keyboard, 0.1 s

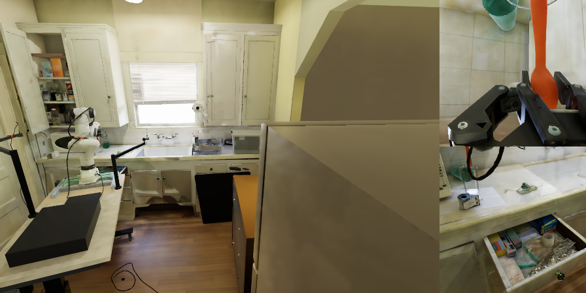R -1569 617 2535, -33 51 79, -93 -1 -38, 30. Camera 1070, 0 30 95, 100 0 0

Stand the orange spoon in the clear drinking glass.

> a1 f11 w3 k1 x30
